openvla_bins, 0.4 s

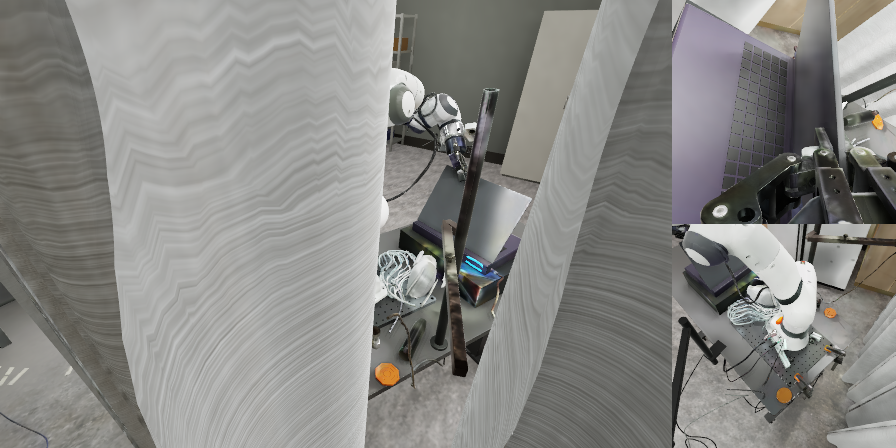R 466 -168 1221, 6 93 -36, -64 -24 -73, 8. Camera 805, 0 -86 -52

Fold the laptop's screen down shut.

128 128 128 128 128 128 1
